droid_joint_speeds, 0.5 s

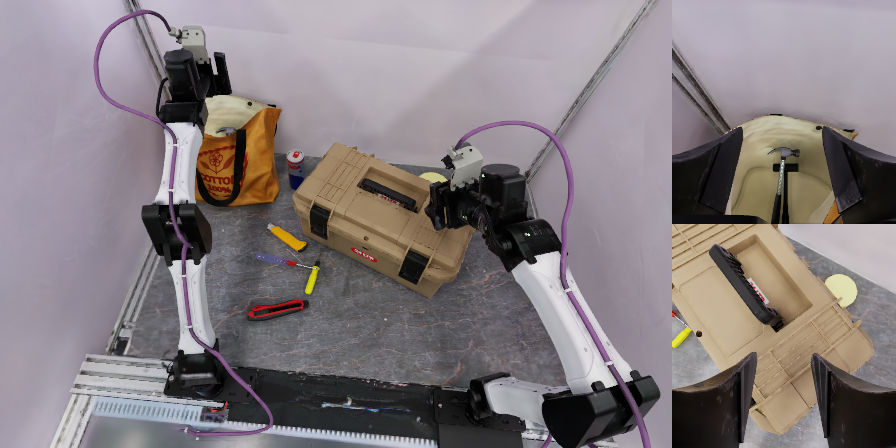R joints 19 74 78 -35 -5 -8, 352 -168 313, 77 38 -50, 48 -88 7, 54. L joints 10 136 146 -18 2 1, 666 415 354, 98 15 -13, 15 -99 -1, 78. Camera -144 30 953, 55 3 -84, 9 -100 3

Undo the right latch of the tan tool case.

[0.18, 0.38, 0.21, 0.01, -0.15, -0.70, 0.34, -0.01, -0.58, -0.44, -0.33, 0.04, 0.01, 0.04]
